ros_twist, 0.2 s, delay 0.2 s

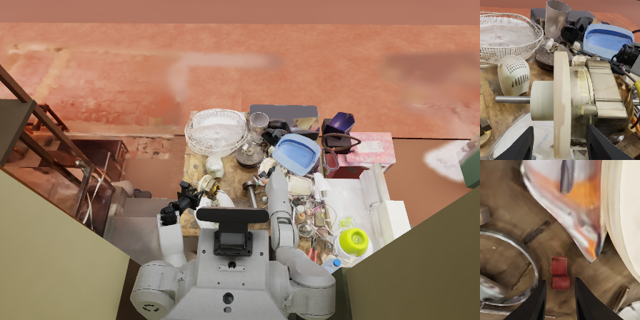R 644 -185 22, 1 -1 -100, 71 -70 1, 24. L 477 202 353, 76 -48 -44, -43 -88 22, 44. Camera -106 -38 1623, 51 3 -86, 2 -100 -2

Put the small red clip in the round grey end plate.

right_twist: {linear: {x: 0.002, y: -0.007, z: -0.015}, angular: {x: 0.00, y: 0.00, z: 0.00}}
right_gripper: {position: 0.025}
left_twist: {linear: {x: 0.000, y: 0.000, z: 0.000}, angular: {x: 0.00, y: 0.00, z: 0.00}}
left_gripper: {position: 0.044}
